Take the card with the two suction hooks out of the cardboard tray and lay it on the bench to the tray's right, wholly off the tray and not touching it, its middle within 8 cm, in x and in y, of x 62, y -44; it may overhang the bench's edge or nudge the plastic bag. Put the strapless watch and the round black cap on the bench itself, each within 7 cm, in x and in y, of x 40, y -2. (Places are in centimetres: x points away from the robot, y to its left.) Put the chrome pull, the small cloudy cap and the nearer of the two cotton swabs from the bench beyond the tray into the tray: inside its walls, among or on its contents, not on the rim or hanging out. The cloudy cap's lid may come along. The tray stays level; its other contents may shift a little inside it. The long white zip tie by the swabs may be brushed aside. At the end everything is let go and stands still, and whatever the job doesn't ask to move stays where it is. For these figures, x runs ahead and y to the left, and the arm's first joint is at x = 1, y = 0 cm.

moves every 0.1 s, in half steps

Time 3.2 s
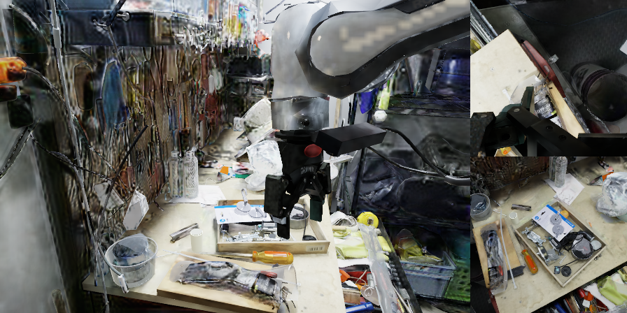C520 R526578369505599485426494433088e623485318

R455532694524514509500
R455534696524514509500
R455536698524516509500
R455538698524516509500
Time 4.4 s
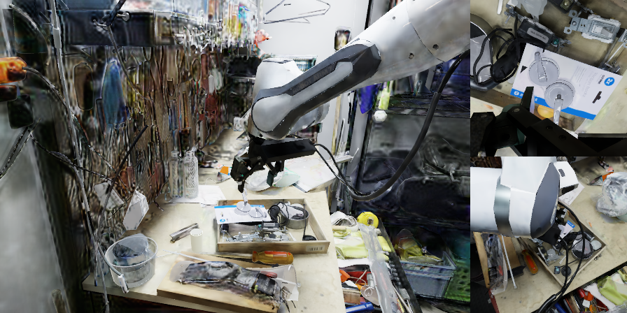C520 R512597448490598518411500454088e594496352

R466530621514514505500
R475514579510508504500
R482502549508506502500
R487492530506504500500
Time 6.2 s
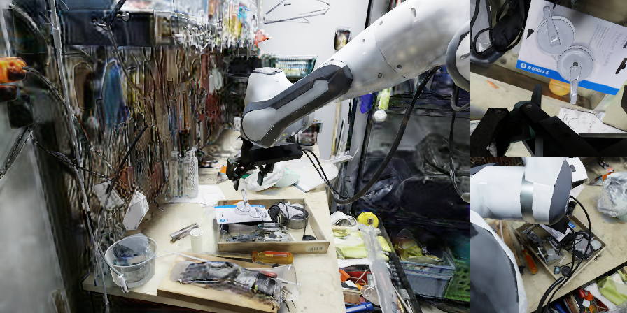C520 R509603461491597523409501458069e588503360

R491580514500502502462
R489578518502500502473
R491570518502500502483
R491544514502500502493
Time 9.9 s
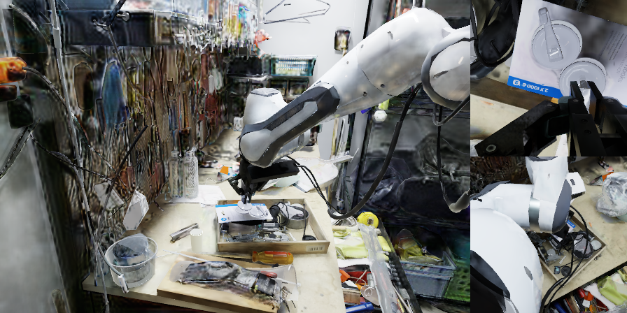C520 R509613464491597523408501460011e585507364

R603440528504514500490
R646456539504520498490
R676470546504524498490
R686478549506526498490
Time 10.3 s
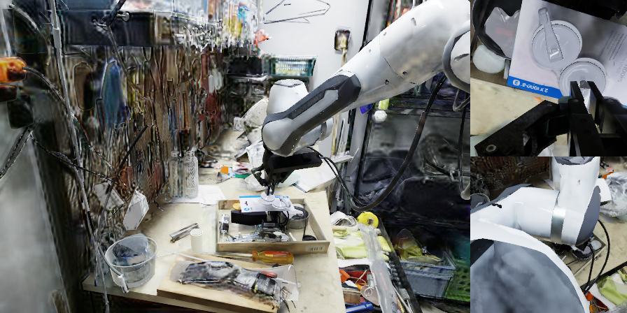C520 R530609470495597524405503470011e592502362

R678478566508526500490
R669478578508526502490
R650478605508524502490
R635480625508522502490
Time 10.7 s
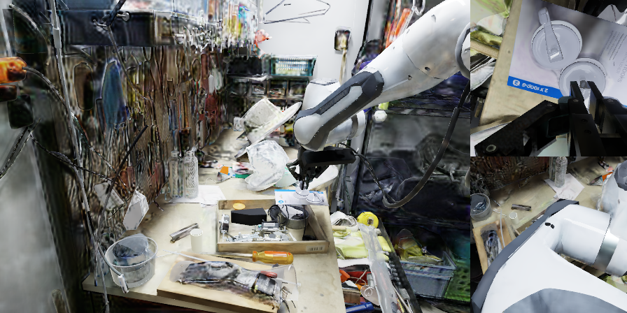C520 R557609480500597525401504484011e598500363

R611482640508520502490
R592486655506518502490
R553510634506514500490
R524534611504508500490
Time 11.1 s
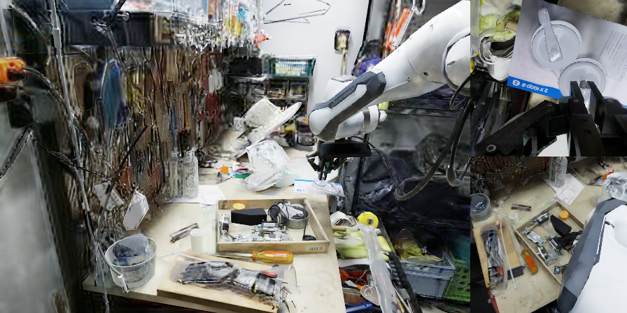C520 R574609496501596527400503494011e600504370

R491558578
R472572555
R467564541
R467562527
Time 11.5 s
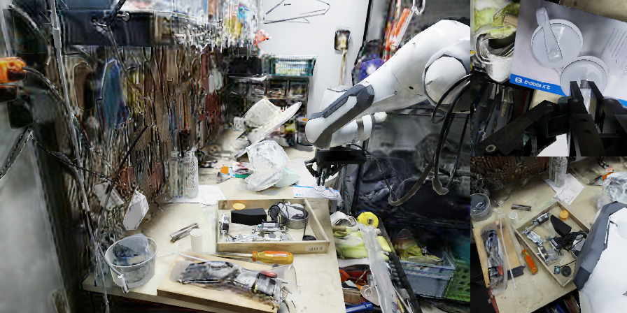C520 R574616501502596527400503496012e598510376

R471562519
R472566513
R474558513
R481528517
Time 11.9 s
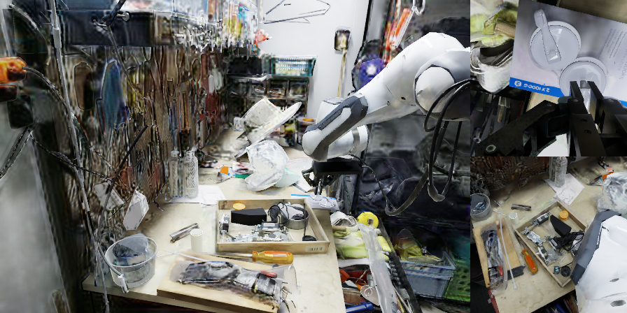C520 R572625500502597526400503495012e597514379

R485500519
R500500500500500500490
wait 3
R496496506500504500490
R492490512500510500490
R489494518500512500490
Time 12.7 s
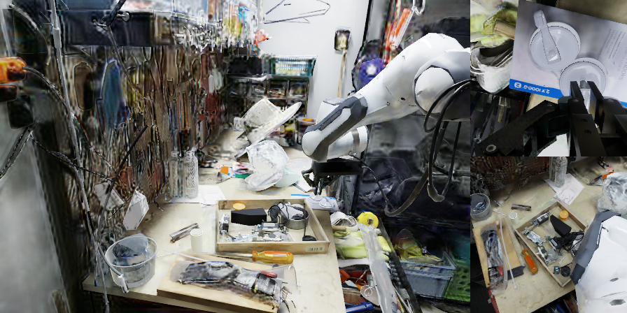C520 R572625500502597526400503496011e597514379

R485498523500514500490
R485498525500510500490
R485498525502508498490
R487498524502506498490
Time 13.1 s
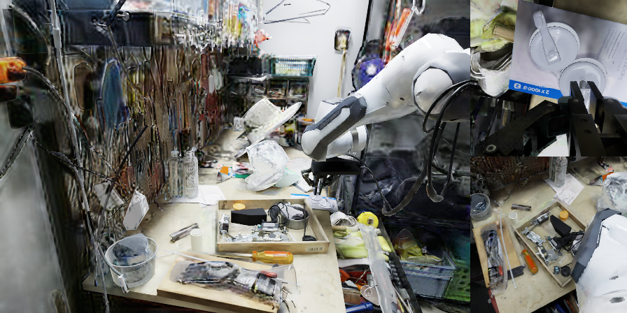C520 R572625500502597525400502500011e597514379

R487498522
R487498522
R489498522
R489498520
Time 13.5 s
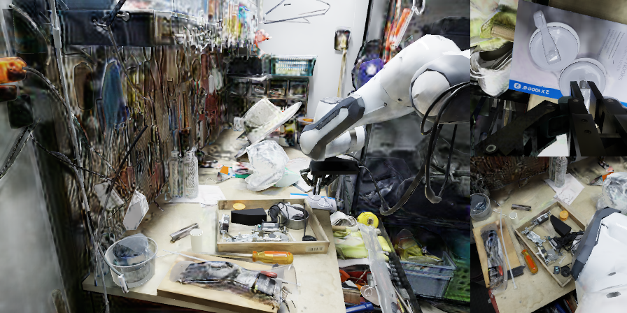C520 R571625502503597525400503501011e596515380

R493498516
R496498512
R500498506
R504498502
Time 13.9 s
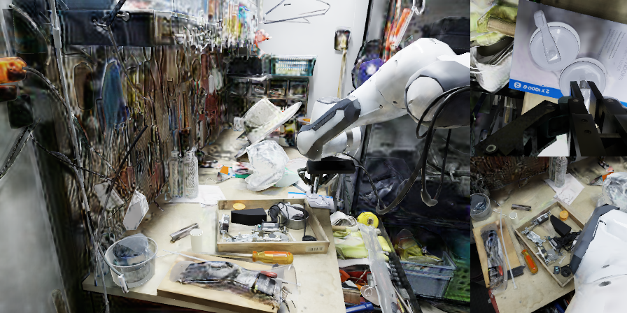C520 R570625503504597526400503501011e595517381

R504498500
R504498498
R504498498
R504498498
R504498498
R504498498
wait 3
R500498498500500500531
R500498498500500500531
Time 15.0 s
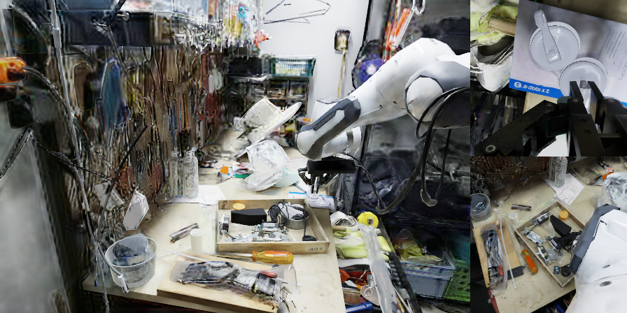C520 R570625504504597526400503502017e595517381

R500496498500500500530
R500496498500500500520
R500478488500498500510
R499460480
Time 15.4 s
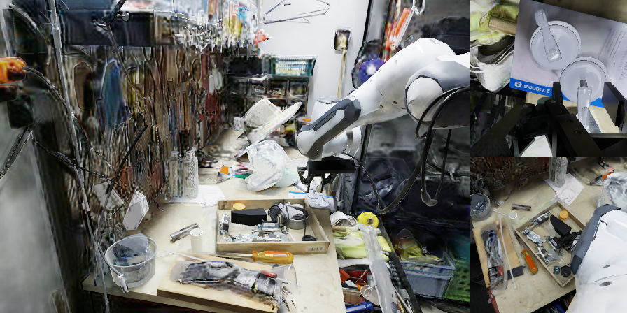C520 R570624504504596526400503502043e595516380

R494432456
R492408434
R474412393
R459424359498496498500
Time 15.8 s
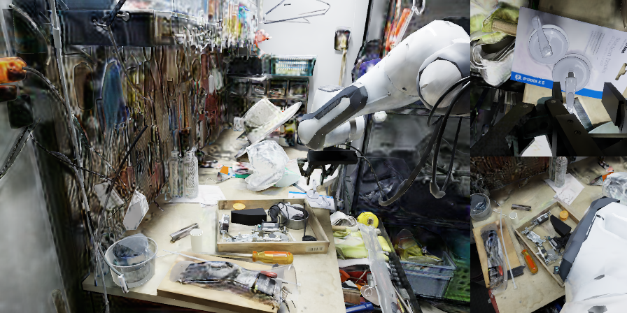C520 R567614497503596526400503501043e596509374

R448450332494472496494
R445470316492448496494
R454486324490426494500
R462492339490410494500
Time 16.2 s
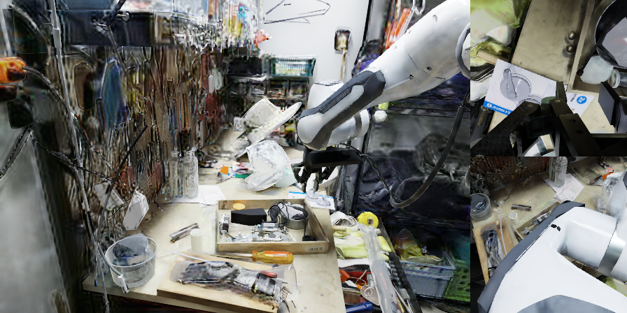C520 R558610474500598521403505478036e599499361

R469498359490402494500
R469500375490400496500
R470502383490398498500
R470504389488398498500
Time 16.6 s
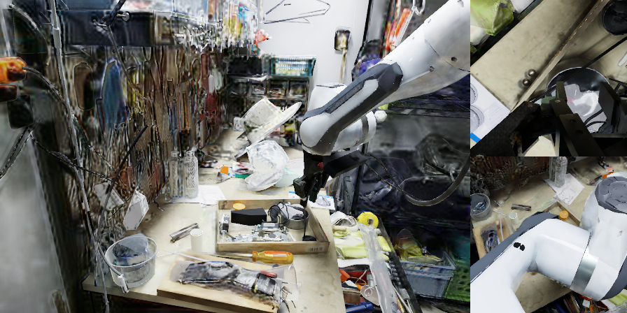C520 R553612456496599513425506434036e602494354

R472502395488404498500
R472500399488408498500
R479496421490426500500
R484494439494442500500
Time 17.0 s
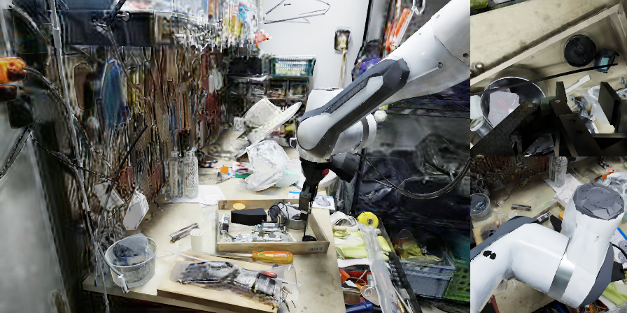C520 R548614442495600504459502409036e604492350

R493490464496464502500
R497490480498480504500
R500488490500488504500
R500488494500494504500
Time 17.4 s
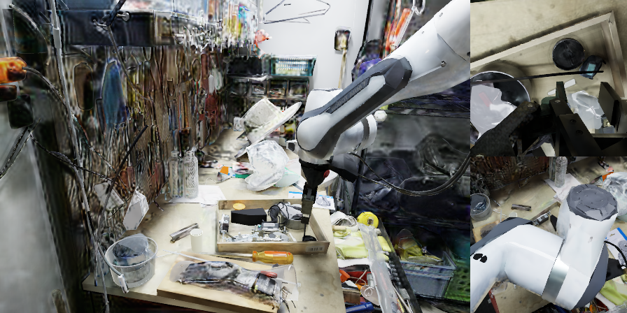C520 R548614439496600502469501405036e604491349

R498488494500496504500
R498488496500496504500
R498490496
R500492496
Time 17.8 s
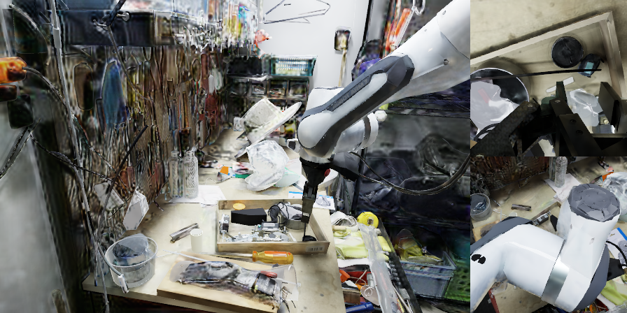C520 R548613439494600502471501404036e605491348

R500496498
hold
hold
hold
hold
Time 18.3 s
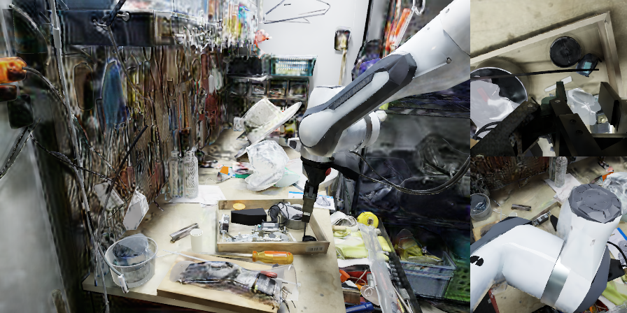C520 R548613438494600502471500404036e605491347

R506504502500490498489
R512504502500480494489
R524508503498466490492
R532512507498458488500
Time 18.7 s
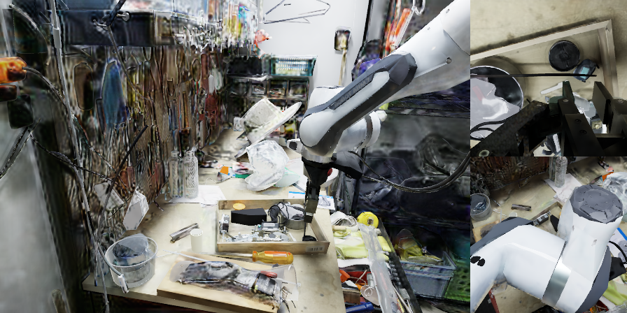C520 R550613438495600500481499402025e605491348

R532530513500462488500
R529546519502472488500
R519564519502482490500
R511578520504490492500
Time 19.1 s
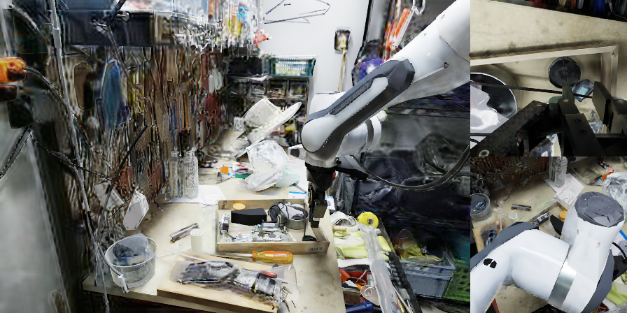C520 R553618437498600498494498400025e604492350

R503576522506494496500
R497572524506496496500
R497558520506496498500
R499546516506496498500
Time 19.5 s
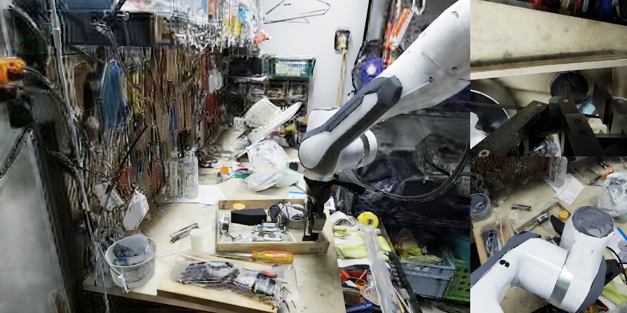C520 R554627437499600498495498400025e602494354

R499530516506498498500
R499520514506498498500
R497512516506498498500
R497510516506498498500
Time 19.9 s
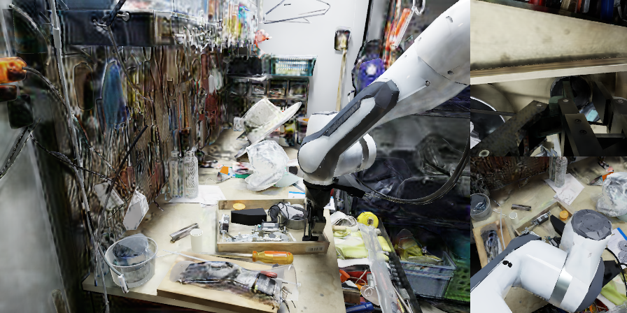C520 R554629437499600497495497400025e601495355

R497510516506498498500
R497510516506498498500
R499510514506498498500
R498508510
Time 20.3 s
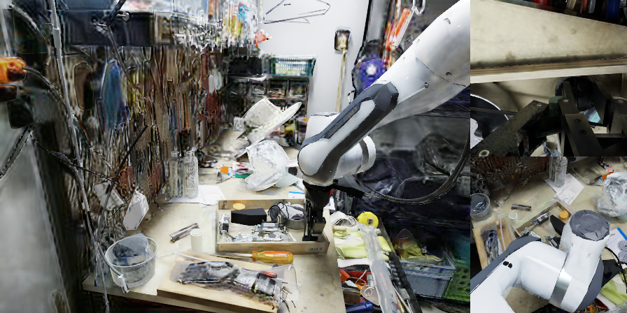C520 R554630439500600499497499400025e601495356

R498506506
R498502504
hold
hold
